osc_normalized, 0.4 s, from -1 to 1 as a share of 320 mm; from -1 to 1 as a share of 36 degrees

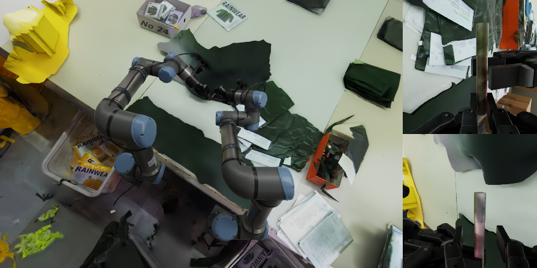R 588 91 264, 4 80 -60, -3 -60 -80, 40. L 551 105 263, -5 -84 -54, -3 -54 84, 12. Camera 14 -164 1334, 29 17 -94, 52 -86 0

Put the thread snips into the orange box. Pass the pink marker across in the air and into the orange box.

[0.002, 0.004, -0.004, 0.000, 0.000, 0.000, 1.00, 0.000, 0.000, 0.000, 0.000, 0.000, 0.000, 1.00]
